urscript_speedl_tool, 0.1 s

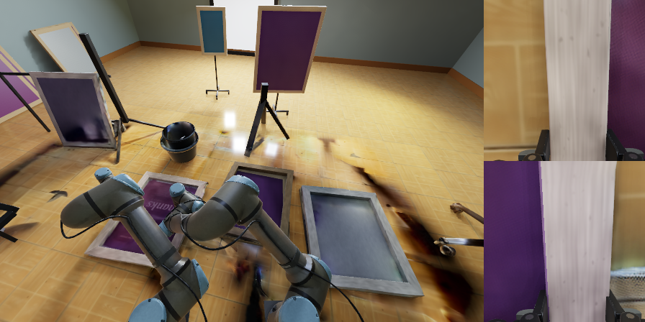R -325 1104 572, -1 100 0, 97 1 -25, 51. L -750 1106 675, 0 100 -1, 97 0 -23, 51. Camera 1145, 1 71 70, 100 -2 0

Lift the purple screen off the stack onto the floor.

speedl(in_tool([-0.002, 0.001, 0.012, 0.00, 0.00, 0.00]), a=5) # right
rq_move(223) # right
speedl(in_tool([0.000, -0.001, 0.012, 0.00, 0.00, 0.00]), a=5) # left
rq_move(225) # left
